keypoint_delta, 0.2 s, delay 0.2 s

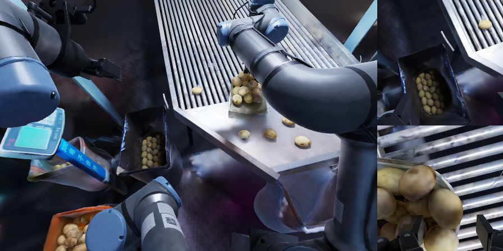R 237 633 676, 0 100 0, 5 0 100, 59. L -253 337 350, 10 89 45, 99 -2 -17, 87. Camera 755, -6 87 49, 100 7 0

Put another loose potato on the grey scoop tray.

R499496501500500504500500495 L500500500504500499496500501
